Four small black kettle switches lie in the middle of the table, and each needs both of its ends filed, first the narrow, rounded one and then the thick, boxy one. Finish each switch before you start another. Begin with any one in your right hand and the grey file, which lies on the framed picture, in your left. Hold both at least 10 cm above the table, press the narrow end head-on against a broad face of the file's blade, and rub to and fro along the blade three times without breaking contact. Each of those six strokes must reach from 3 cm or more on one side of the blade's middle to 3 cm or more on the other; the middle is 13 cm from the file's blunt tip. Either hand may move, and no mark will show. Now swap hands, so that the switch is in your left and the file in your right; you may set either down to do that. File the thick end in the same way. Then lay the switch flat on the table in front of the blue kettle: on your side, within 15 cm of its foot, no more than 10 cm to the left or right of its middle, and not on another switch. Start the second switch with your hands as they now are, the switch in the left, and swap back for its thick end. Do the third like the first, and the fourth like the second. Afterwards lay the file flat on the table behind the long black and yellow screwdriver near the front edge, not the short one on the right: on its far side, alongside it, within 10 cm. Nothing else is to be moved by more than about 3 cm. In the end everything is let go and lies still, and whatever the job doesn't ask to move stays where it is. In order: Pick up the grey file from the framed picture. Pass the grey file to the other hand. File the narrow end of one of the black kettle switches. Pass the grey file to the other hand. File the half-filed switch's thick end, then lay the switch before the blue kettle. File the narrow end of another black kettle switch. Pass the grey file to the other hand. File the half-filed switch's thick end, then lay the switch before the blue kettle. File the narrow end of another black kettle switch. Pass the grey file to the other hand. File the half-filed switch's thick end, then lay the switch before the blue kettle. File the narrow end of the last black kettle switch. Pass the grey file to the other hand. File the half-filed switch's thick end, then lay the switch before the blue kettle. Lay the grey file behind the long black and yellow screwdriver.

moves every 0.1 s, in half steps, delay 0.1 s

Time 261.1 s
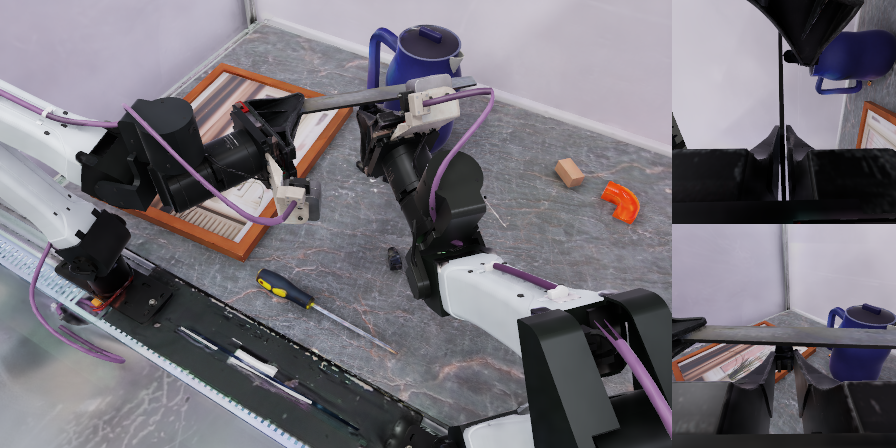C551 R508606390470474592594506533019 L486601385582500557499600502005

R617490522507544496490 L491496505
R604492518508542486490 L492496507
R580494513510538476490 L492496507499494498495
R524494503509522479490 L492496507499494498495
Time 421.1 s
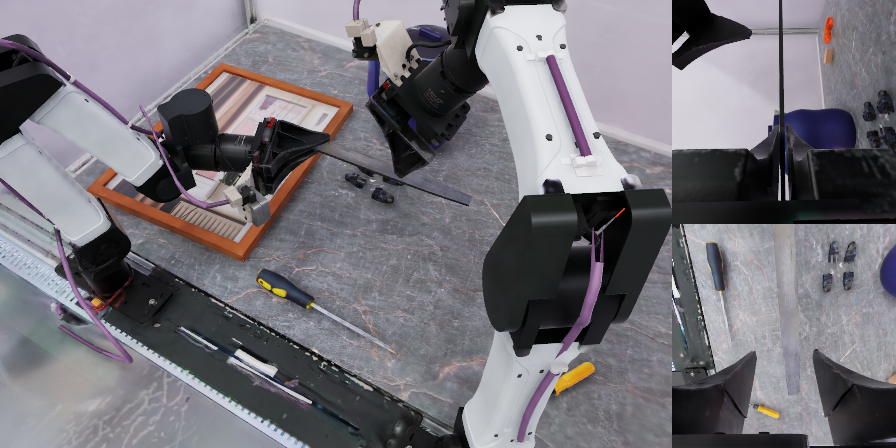C551 R518616379457586528555500583061 L493630397599499487501600501005

R461486529507498512500 L515502490495508503495
R462486526506498510500 L515504490495508503495
R462486523506498510500 L515504490495508503495
R464484522506498510500 L512504493495506503495
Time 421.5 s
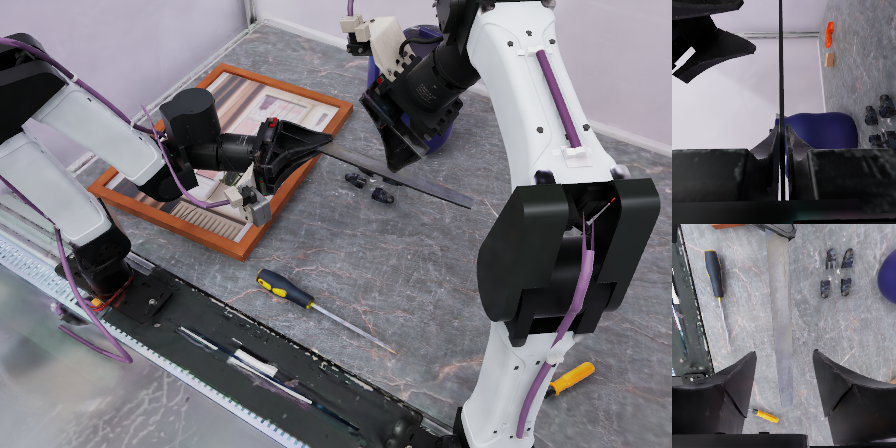C551 R516617382456585529556501583061 L494630396599499485502600501005

R468486520508498510500 L510504494495506503495
R470486516508498510500 L509504495495506503495
R473484513508498510500 L509504495495506503495
R474486510505498509500 L509504495495504503495
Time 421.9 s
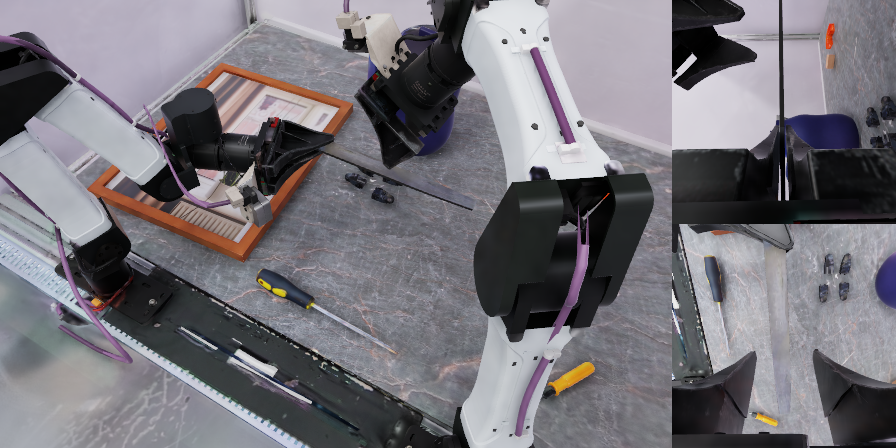C551 R515617383456585529556500583061 L494630396599498484502600501005

R475486509505498509500 L504506495495502503495
R475486509505496509500 L503506496496502505495
R477488508505496509500 L500508500
R483490507504498507500 L499508503
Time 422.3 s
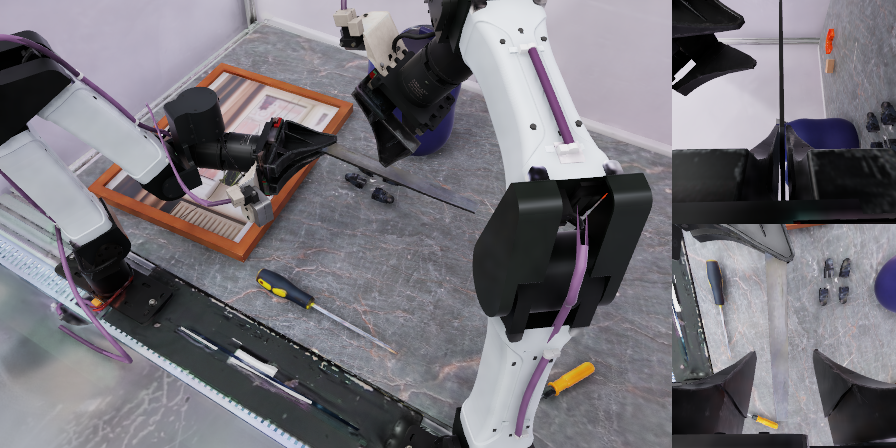C551 R513616384454584530555500583061 L495629395598498482502600500005

R491494505 L499506503
R497498502 L499504503
hold
L499496503
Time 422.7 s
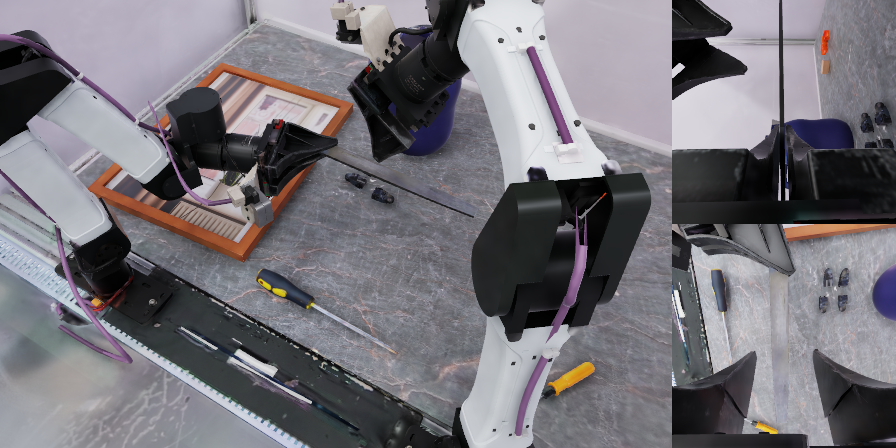C551 R511615385452582531555501584061 L495631395598500482499600498005

L498494501
L498494501
L498492501
L498492501
